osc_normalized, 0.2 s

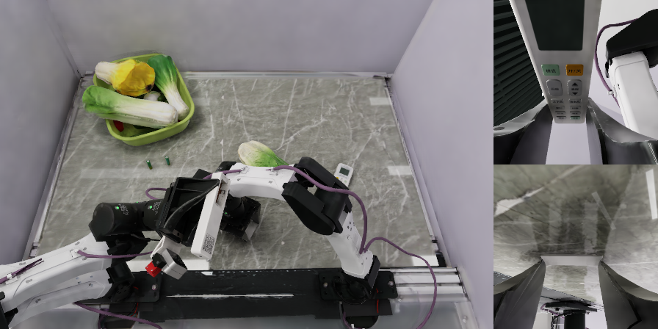R 161 -23 12, -8 -14 -99, 87 -49 0, 61. L 86 46 401, -15 -86 49, -9 -49 -87, 35. Camera -186 11 961, 51 -3 -86, -2 -100 3

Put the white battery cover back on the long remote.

[-0.002, -0.004, 0.006, -0.004, 0.002, 0.000, -0.23, 0.000, 0.000, 0.000, 0.000, 0.000, 0.000, 1.00]
